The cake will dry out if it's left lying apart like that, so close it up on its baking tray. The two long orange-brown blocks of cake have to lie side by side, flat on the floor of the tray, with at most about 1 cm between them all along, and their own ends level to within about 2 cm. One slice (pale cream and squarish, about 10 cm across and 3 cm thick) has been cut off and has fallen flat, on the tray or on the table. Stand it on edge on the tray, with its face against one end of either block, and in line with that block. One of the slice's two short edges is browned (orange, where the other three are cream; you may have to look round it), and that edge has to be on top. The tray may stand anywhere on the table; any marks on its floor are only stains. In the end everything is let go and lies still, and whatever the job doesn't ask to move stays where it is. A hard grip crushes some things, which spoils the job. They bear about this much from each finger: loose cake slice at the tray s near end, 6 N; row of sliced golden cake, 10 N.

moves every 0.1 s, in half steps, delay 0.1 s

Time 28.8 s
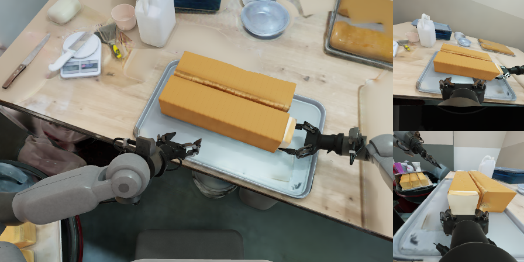C565 R573728350420548535537494593089e624636250 L496698340544563564589475463090e375665273

R504500502
hold
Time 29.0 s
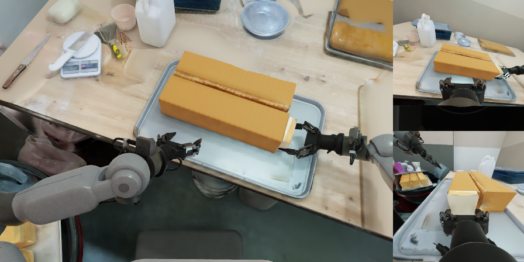C565 R573729350420548535537494593089e624636250 L496698340544563564589475463090e375665273

hold
R502504500
R502510500
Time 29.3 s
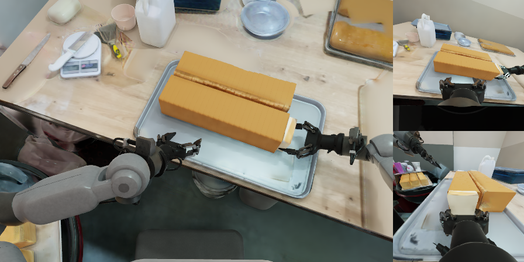C565 R573729350420548535537494593089e624636250 L496698340544563564589475463090e375665273

R500516502
R500518502
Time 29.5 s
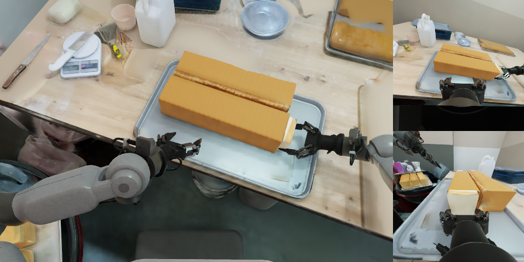C565 R574730350420548535537494593089e623637250 L496698340544563564589475463090e375665273

R500518500
R500518500
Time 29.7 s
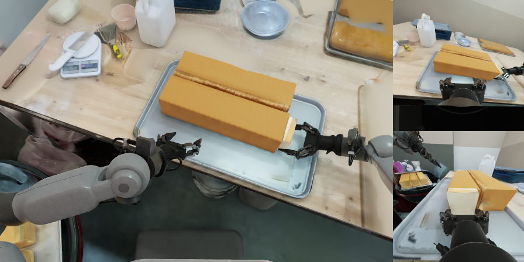C565 R573731350420548535537494593089e623638251 L496698340544563564589475463090e375665273

R510510497
R518504493
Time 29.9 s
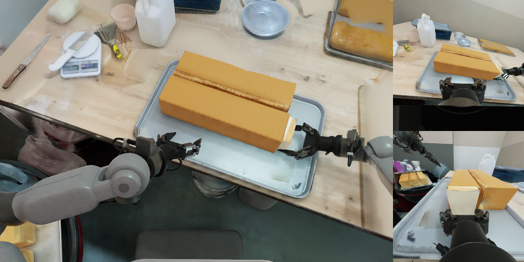C565 R574732350420548535537494593089e623638252 L496698340544563564589475463090e375665273

R525502491
R527502491e505512484
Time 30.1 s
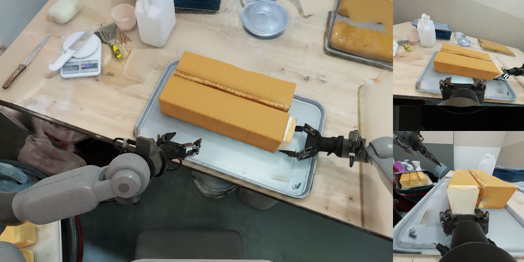C565 R575733349420548535537494593089e623639252 L496698340544563564589475463090e375665273

R527500491e505514484
R527500491
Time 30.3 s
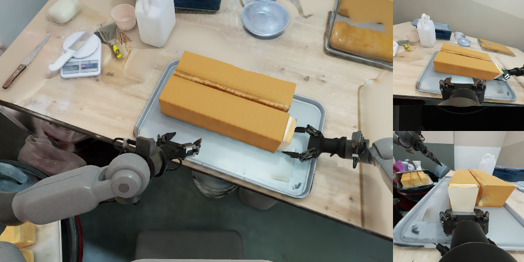C565 R578733348420548535536494593089e623639251 L496698340544563564589475463090e375665273

R531490488
R533476488
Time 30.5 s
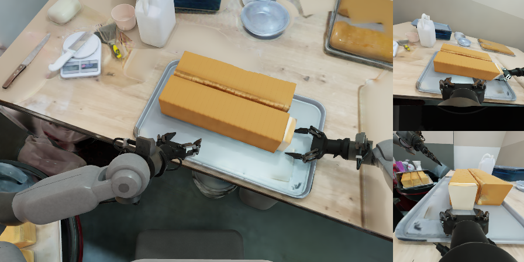C565 R580733347420548534536495593089e624640249 L496698340544563564589475463090e375665273

R541448490
R545426488
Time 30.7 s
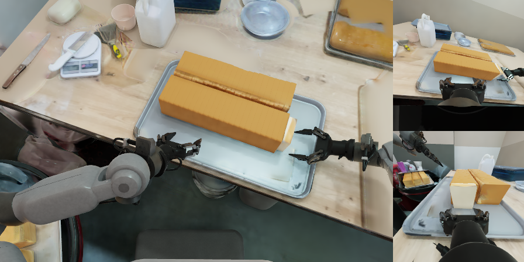C565 R583730345420549534536495593089e624639247 L496698340544563564589475463090e375665273

R547414489
R547412489
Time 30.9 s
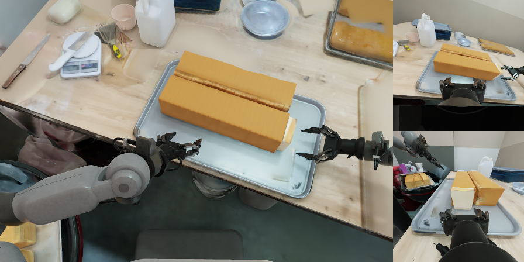C565 R587723343420549534536495593089e626637243 L496698340544563564589475463090e375665273

R528442496
R512474505
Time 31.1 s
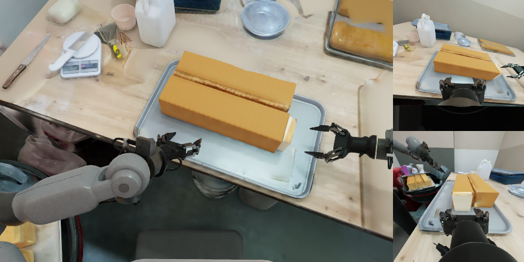C565 R591716342420549534537495593089e627635239 L496698340544563564589475463090e375665273

hold
hold
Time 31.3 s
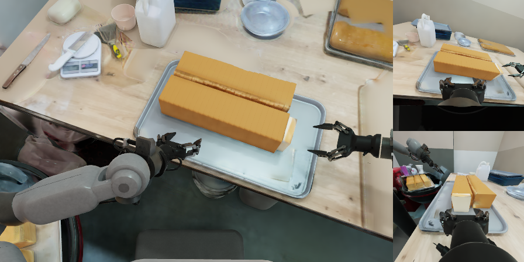C565 R592714342420548535537494593089e627634238 L496698340544563564589475463090e375665273

hold
hold
